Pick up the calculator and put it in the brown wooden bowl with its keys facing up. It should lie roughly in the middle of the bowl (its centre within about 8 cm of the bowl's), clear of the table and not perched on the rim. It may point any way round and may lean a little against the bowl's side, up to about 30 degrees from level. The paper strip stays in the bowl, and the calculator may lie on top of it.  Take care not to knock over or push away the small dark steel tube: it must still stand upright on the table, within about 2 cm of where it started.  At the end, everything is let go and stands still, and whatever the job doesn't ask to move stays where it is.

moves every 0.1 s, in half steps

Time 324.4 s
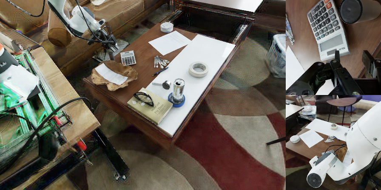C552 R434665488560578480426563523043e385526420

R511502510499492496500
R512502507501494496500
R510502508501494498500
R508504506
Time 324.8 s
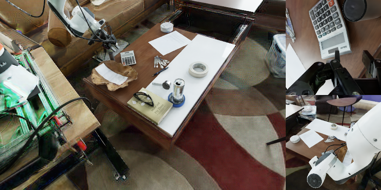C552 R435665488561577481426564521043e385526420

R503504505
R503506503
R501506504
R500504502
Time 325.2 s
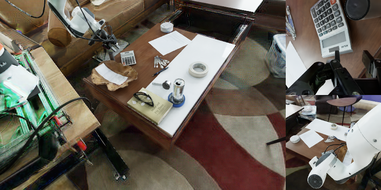C552 R436665488562576482426565519043e385527420

R499504502
hold
hold
hold
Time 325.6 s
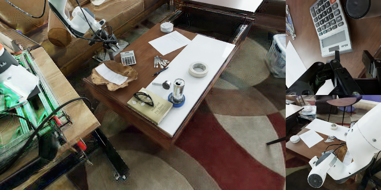C552 R436665489562576483426564520043e385527420

hold
hold
hold
hold
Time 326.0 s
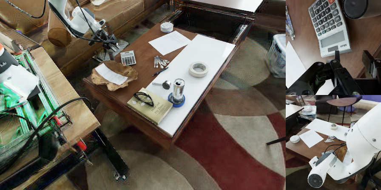C552 R435665489562577483426564521043e386527420

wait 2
R517516496500498498500
R533534494500496498500
R541540492
R544540493
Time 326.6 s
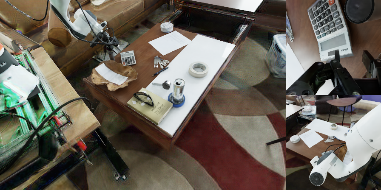C552 R438669487562577483426564521043e387530419

R539528499
R532518504
R524510506498494499500
R520506507498494499500
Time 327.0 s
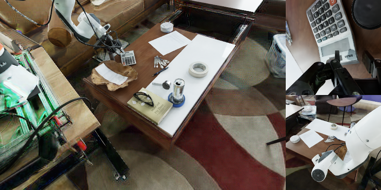C552 R443673486562577483426564522043e390534417

R518506506498492499500
R516506506496492499500
R516508504496492499500
R514508505496494501500
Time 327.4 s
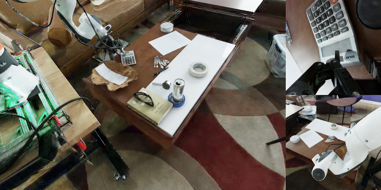C552 R444674486562577483426564522043e390536416

R514510505496494501500
R514510505496494501500
R511512501496494499500
R508516500496494499500
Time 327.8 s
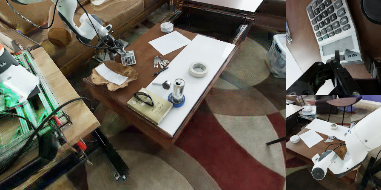C552 R445674487562577484426564522043e391537416

R504516499496494499460
R501518498496494501460
R495516497496496501460
R491508498496496501468
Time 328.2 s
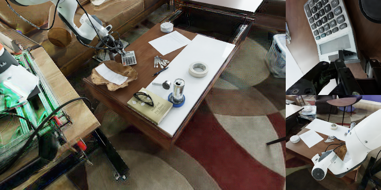C552 R445675487562577484427564522032e391538415

R493498498496496501468
R495486497496496501468
R501466498496496501490
R508448498496496499490
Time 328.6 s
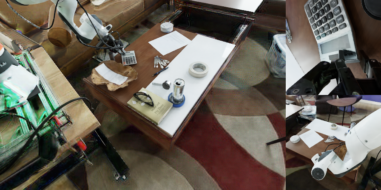C552 R446673488562576484427564522029e391537416

R516426498494496500470
R520412499493496498473e506400525
R514402488493498498477
R504396476493502498481
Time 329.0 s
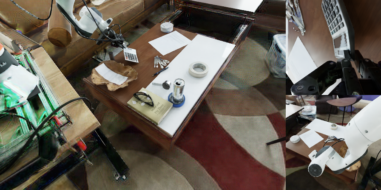C552 R450662490565575485428567520013e392527418

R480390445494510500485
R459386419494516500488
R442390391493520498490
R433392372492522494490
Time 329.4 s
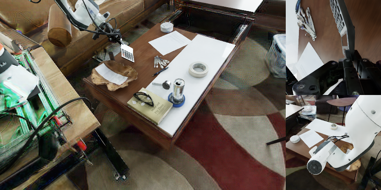C552 R447651484564575480430566525010e390512421

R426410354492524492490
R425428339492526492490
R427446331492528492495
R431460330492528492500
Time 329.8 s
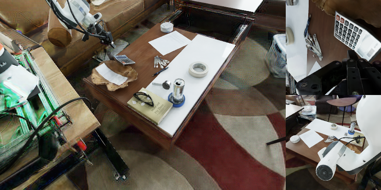C552 R436646466562573472434568532000e385498421

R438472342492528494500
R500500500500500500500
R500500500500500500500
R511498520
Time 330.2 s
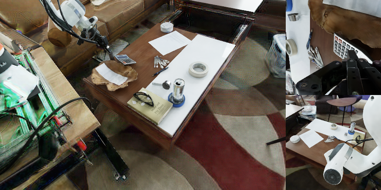C552 R431646459562572469436569535000e383495420

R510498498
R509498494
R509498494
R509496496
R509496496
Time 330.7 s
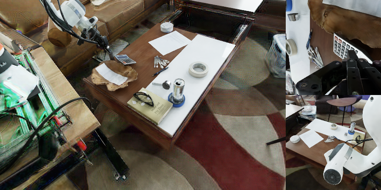C552 R432647458562572469436569535000e383496420

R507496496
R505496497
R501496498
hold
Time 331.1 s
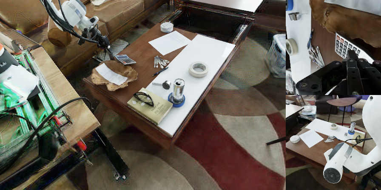C552 R433647458562572469436569534000e383495420

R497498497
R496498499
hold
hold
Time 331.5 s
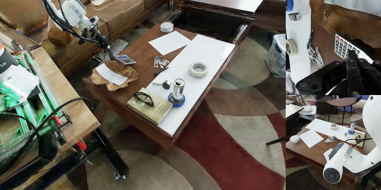C552 R433646458562572469436569534000e383495420

hold
hold
hold
hold
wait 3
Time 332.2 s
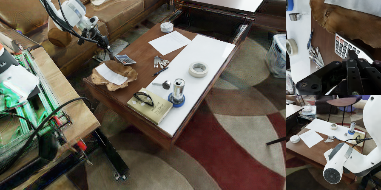C552 R433646458562572469436569534000e382495420

R509498496504504509514
R517498494508508516500
R530496488516512531507
R541492484521516542500
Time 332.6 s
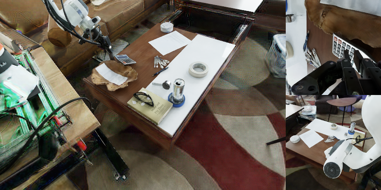C552 R435648458556578470433563539011e387494419

R550486477525520551504
R551482475527522557507
R545480474529524559511
R540478478530524561500
